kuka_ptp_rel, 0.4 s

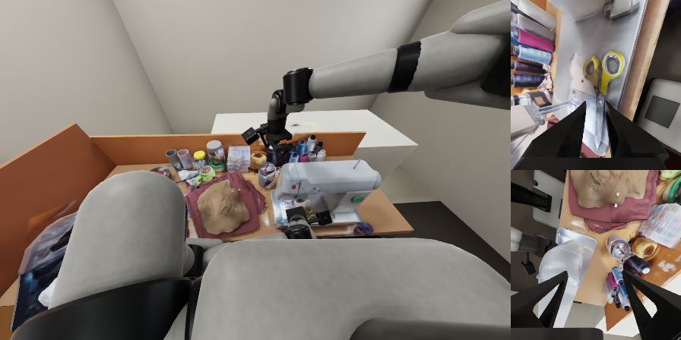R joints -94 28 -83 -98 16 35 -69, 473 -7 327, 1 0 -100, 92 39 1, 88. L joints -4 18 -80 -118 -32 76 0, 336 -117 93, 60 -28 -75, -80 -23 -55, 30. Torso joints 659. Base. Camera 63 62 653, 70 -1 -72, -1 -100 0

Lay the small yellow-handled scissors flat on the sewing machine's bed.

R: GRIP(89.8)
L: PTP_REL {A1 0.05, A2 0.57, A3 -0.57, A4 -1.43, A5 0.03, A6 1.10, A7 0.13}
L: GRIP(32.7)
